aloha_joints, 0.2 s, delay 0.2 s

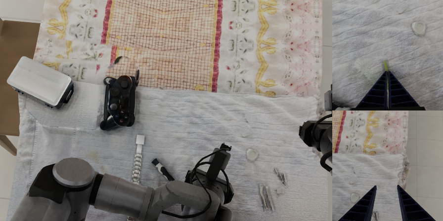R joints -40 -87 50 -113 -59 46 -44, 435 -347 144, 54 5 -84, 9 -100 0, 43. L joints -59 9 -83 -93 17 80 5, 301 -121 16, 48 -21 -85, -33 -94 4, 5. Camera 147 -8 1104, 29 3 -96, 10 -100 0
[-1.023, 0.154, -1.442, -1.626, 0.302, 1.391, 0.081, 0.05, -0.700, -1.527, 0.866, -1.972, -1.025, 0.805, -0.772, 0.42]

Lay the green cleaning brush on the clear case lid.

[-1.028, 0.156, -1.439, -1.632, 0.297, 1.392, 0.080, 0.00, -0.700, -1.527, 0.866, -1.972, -1.025, 0.805, -0.772, 0.43]
